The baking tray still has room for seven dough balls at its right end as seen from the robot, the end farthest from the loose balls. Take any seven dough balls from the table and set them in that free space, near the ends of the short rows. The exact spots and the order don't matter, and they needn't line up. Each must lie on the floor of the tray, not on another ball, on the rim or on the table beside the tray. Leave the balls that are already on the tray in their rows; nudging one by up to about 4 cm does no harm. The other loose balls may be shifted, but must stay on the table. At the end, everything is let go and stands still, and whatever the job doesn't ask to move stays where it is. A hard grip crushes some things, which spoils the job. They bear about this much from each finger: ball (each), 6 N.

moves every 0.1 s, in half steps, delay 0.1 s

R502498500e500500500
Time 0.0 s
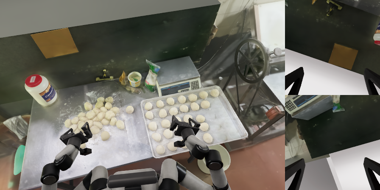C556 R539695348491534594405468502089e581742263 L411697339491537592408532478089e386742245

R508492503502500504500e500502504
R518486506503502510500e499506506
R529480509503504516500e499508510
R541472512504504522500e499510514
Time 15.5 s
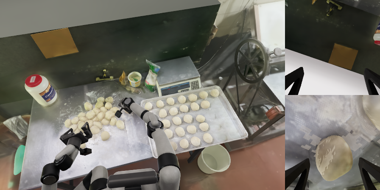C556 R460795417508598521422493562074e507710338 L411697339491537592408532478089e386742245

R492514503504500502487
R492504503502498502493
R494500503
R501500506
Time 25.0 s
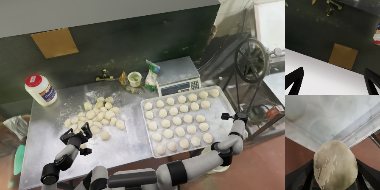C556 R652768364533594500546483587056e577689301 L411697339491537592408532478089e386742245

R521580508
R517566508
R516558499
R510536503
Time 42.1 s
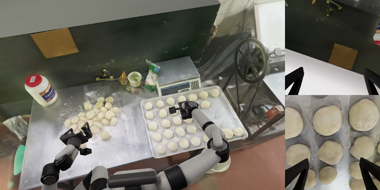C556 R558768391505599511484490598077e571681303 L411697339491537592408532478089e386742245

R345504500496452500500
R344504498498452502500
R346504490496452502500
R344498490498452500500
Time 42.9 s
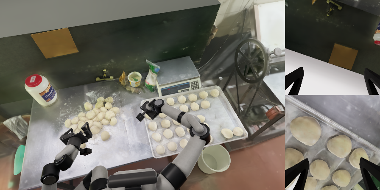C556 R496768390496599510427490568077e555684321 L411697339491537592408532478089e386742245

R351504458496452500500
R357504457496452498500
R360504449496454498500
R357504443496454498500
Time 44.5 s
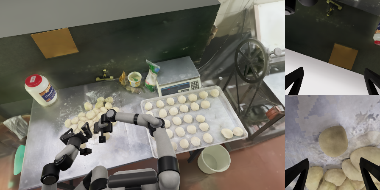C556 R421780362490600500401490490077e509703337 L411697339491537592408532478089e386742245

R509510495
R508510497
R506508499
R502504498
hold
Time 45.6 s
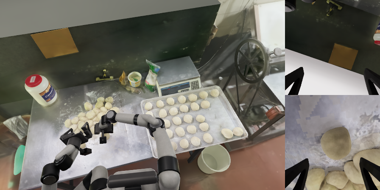C556 R422783362492600502401492489077e509703337 L411697339491537592408532478089e386742245

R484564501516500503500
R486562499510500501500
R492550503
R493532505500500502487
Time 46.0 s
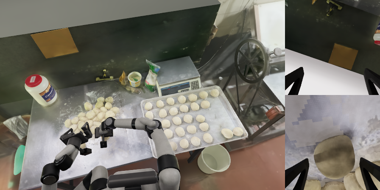C556 R420794362491599510401492488077e506708337 L411697339491537592408532478089e386742245

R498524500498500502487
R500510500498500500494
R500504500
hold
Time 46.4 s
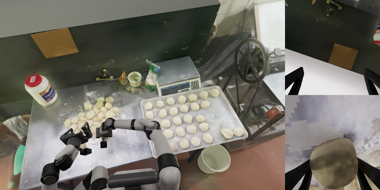C556 R419798362490599510401492488064e505710337 L411697339491537592408532478089e386742245

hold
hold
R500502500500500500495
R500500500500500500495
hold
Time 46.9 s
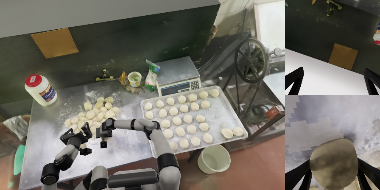C556 R419798362490599509401492488063e504711337 L411697339491537592408532478089e386742245

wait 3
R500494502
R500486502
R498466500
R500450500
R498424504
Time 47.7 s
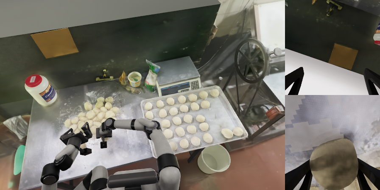C556 R420796361491599509401492487062e505709337 L411697339491537592408532478089e386742245

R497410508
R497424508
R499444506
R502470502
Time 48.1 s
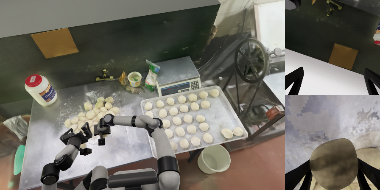C556 R419784362491599509401492488062e507703337 L411697339491537592408532478089e386742245

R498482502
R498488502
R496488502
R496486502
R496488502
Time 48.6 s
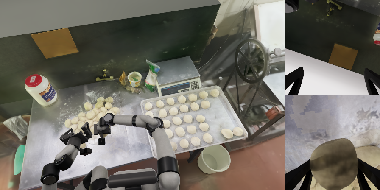C556 R420781362491599509401492488062e508701337 L411697339491537592408532478089e386742245

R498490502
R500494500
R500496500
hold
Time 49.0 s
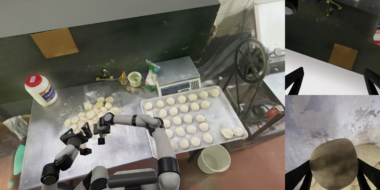C556 R420780362491599509401492488062e508701337 L411697339491537592408532478089e386742245

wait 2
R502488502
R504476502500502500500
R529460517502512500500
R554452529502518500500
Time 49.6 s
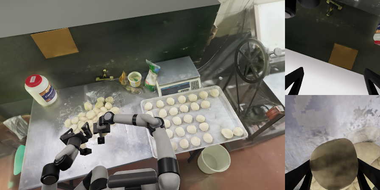C556 R420777362490599509401491489062e510699337 L411697339491537592408532478089e386742245

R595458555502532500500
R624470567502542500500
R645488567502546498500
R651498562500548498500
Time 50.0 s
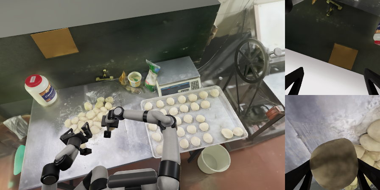C556 R438768371492599511401490511062e525691335 L411697339491537592408532478089e386742245

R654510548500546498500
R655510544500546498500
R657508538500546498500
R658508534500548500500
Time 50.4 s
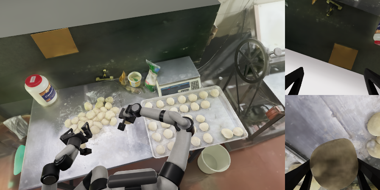C556 R468767381497599513409492541062e543686329 L411697339491537592408532478089e386742245

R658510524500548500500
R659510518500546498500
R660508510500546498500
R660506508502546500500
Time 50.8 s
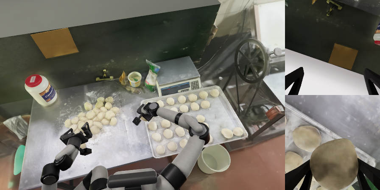C556 R498768386501599513427492568062e557682319 L411697339491537592408532478089e386742245

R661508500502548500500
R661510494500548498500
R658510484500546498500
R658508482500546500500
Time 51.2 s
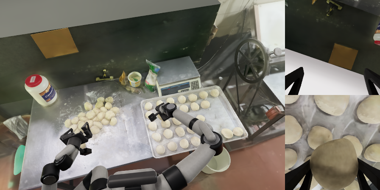C556 R528768387505599512452492587062e567680307 L411697339491537592408532478089e386742245

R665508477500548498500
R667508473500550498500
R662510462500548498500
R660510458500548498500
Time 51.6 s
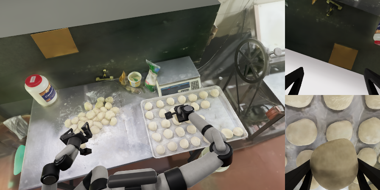C556 R558767383508599510482491598062e573679297 L411697339491537592408532478089e386742245

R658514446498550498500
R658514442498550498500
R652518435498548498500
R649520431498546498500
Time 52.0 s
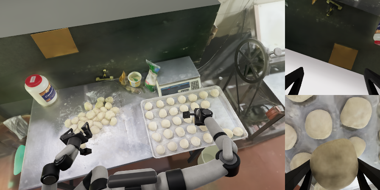C556 R588766375511599508514491599062e576679288 L411697339491537592408532478089e386742245

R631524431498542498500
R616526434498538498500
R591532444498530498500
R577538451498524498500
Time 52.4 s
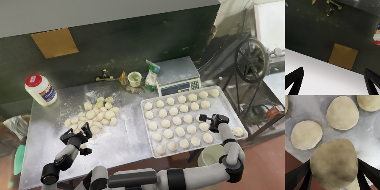C556 R612769364512599504540491591062e578680284 L411697339491537592408532478089e386742245

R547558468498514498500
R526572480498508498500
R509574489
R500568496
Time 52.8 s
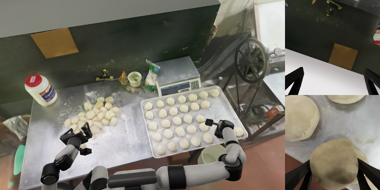C556 R620779358513599503549491587062e579683286 L411697339491537592408532478089e386742245

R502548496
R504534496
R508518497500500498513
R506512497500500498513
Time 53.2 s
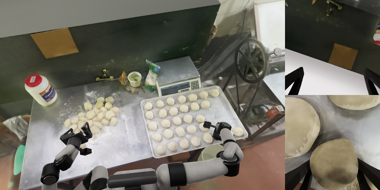C556 R620787358513599502549492587064e580686290 L411697339491537592408532478089e386742245

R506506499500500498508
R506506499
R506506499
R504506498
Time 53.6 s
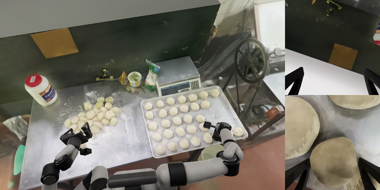C556 R620787358513599502549492587073e580686290 L411697339491537592408532478089e386742245

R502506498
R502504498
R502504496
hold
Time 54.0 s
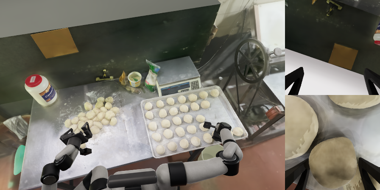C556 R620788358513599502549491587073e580686290 L411697339491537592408532478089e386742245

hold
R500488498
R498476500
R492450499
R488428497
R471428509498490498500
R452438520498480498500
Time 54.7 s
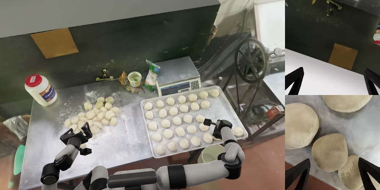C556 R618777360513599504547490588073e579683286 L411697339491537592408532478089e386742245

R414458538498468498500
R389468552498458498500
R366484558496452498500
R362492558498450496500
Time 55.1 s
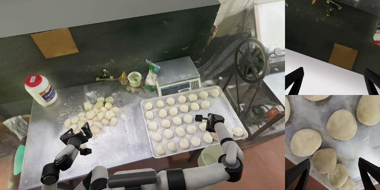C556 R601769369514599508526489596073e577679285 L411697339491537592408532478089e386742245

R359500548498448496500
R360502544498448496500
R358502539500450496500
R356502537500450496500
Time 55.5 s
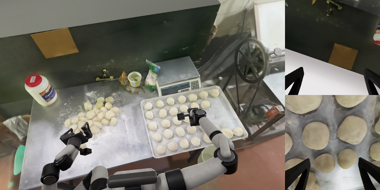C556 R573768380513598512491489599073e574678292 L411697339491537592408532478089e386742245

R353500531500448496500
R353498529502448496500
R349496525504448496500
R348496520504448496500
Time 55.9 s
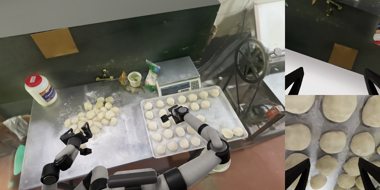C556 R544770385511598516457490590073e569678301 L411697339491537592408532478089e386742245

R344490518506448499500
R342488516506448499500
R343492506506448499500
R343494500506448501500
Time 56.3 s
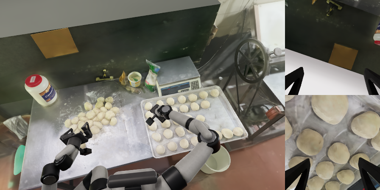C556 R515769388506597522428489569073e562679312 L411697339491537592408532478089e386742245

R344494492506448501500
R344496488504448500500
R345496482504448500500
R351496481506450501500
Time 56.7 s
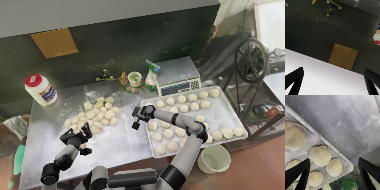C556 R483769385497597525408487537073e551682322 L411697339491537592408532478089e386742245

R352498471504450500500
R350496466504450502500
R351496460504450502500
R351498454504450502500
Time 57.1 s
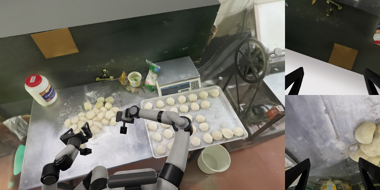C556 R455769379488596525401486503073e536686330 L411697339491537592408532478089e386742245

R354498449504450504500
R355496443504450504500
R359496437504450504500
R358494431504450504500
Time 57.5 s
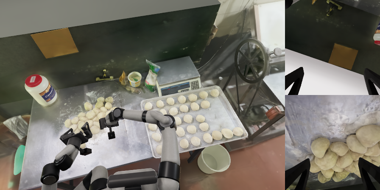C556 R430769371479595521405486472073e521690335 L411697339491537592408532478089e386742245

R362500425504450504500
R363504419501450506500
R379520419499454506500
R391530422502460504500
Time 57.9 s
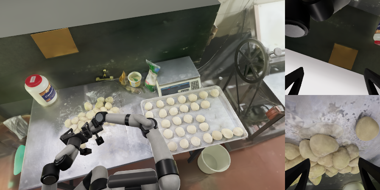C556 R401771356470594513424485437073e497697333 L411697339491537592408532478089e386742245

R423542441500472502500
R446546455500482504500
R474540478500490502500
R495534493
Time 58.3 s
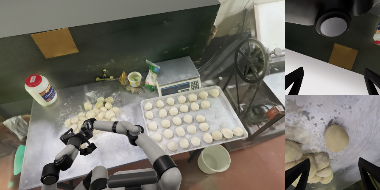C556 R386778345465593507437482424073e483704328 L411697339491537592408532478089e386742245

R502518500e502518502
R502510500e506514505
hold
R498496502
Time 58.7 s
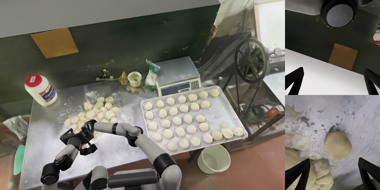C556 R387782345466594507437483424073e482707327 L411697339491537592408532478089e386742245

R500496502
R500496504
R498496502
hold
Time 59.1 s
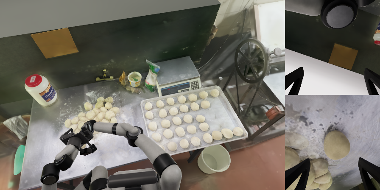C556 R386782344466594507438483424073e482707327 L411697339491537592408532478089e386742245

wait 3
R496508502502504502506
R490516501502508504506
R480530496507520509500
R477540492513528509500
